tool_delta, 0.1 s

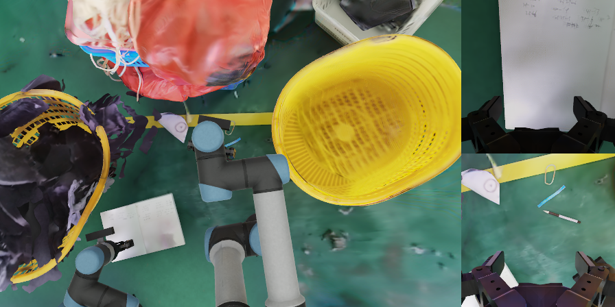R -57 1153 127, -1 100 -3, 98 1 -18, 85. L -427 1421 -204, 0 100 1, 96 0 28, 85. Camera 1460, 0 99 11, 100 0 0

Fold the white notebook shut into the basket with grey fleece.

R500500500 L497494507500500500500
